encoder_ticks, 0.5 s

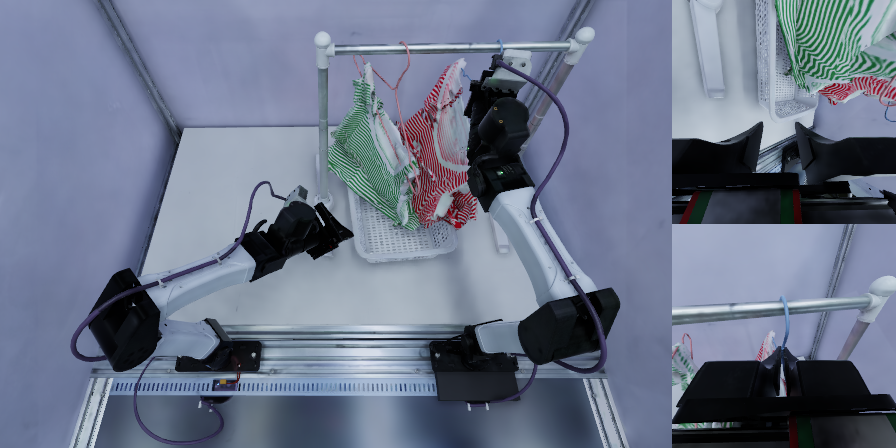R joints 12 77 76 14 25 -8, 440 -284 462, 96 -22 20, -23 -97 4, 4. L joints -47 74 45 -6 -4 -68, 248 11 168, 61 -55 -57, 10 -67 74, 51. Camera -175 3 951, 51 2 -86, 0 -100 -2
2187,2928,2908,2203,2331,1960,4,1511,2894,2557,1983,2001,1280,51

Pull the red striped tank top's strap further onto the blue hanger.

2184,2933,2908,2197,2329,1958,0,1511,2894,2557,1984,2001,1280,52
